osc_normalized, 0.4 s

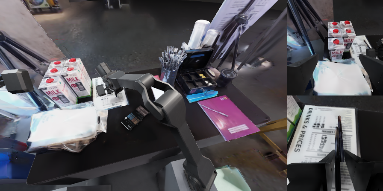R 510 8 53, 63 12 -77, 20 -98 1, 17. L 352 279 296, 79 0 -62, -1 -100 -1, 86. Camera 24 -80 535, 63 -13 -77, -20 -98 0

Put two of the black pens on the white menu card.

[-0.009, 0.092, -0.043, 0.003, -0.002, 0.009, 0.74, 0.000, 0.000, 0.000, 0.000, 0.000, 0.000, -1.00]
